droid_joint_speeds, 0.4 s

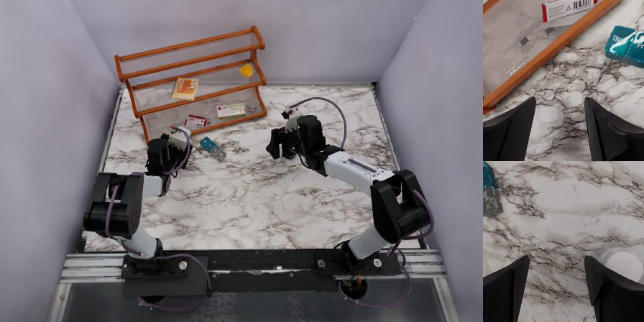R joints 25 91 52 6 -8 7, 381 -93 117, 68 48 -55, 46 -87 -19, 65. L joints -5 93 29 39 7 18, 400 261 58, 88 -20 -42, -32 -92 -24, 57. Camera -155 47 962, 49 -2 -87, -1 -100 1

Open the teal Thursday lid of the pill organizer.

[0.47, 0.71, 0.47, 0.21, 0.15, -0.14, 0.30, 0.20, 0.29, 0.48, -0.72, 1.29, 0.62, 0.38]
